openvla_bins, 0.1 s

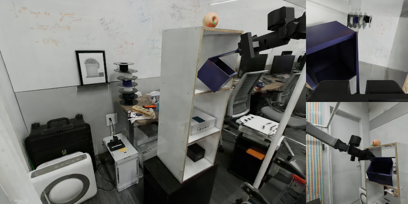R 400 -239 705, -50 0 87, -23 -96 -13, 2. Camera 239, 3 -93 -38

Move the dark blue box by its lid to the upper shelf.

123 130 132 127 128 127 0
